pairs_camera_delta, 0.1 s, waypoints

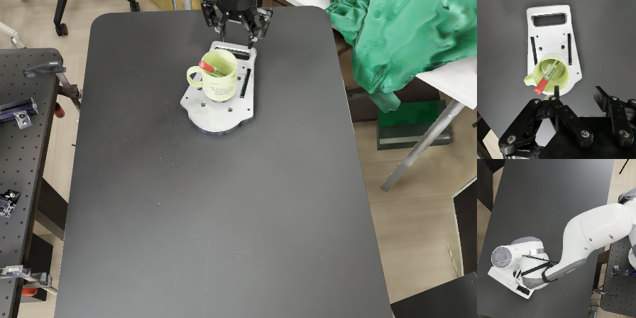R -3 -253 888, -1 44 90, 96 27 -12, 57. Camera 910, 1 -44 -90

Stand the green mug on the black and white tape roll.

position x=-2 y=-11 z=-22 rotation rx=+0.0 ry=-0.2 rz=+0.0 grip=+30
